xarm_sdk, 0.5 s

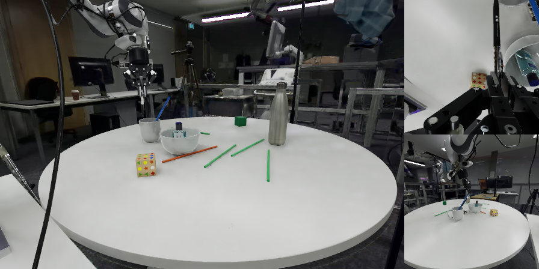R 558 124 222, -22 -29 -93, 84 -55 -3, 10. Camera 63 -576 289, 74 61 -27, 63 -77 -2
arm.set_servo_cartesian([558.2, 123.8, 221.6, -178.4, 21.4, 57.3])
arm.set_gripper_position(95)

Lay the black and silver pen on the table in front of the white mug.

arm.set_servo_cartesian([504.8, 131.0, 194.6, -177.7, -3.0, 65.5])
arm.set_gripper_position(0)
